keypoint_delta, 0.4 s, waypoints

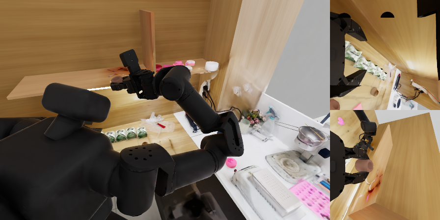R -215 319 666, -68 32 66, 66 -12 74, 45. L -426 681 773, 53 59 61, 77 -3 -64, 108. Camera 799, 0 58 82, 100 0 0

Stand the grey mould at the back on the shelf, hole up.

R427473506531459548474474480
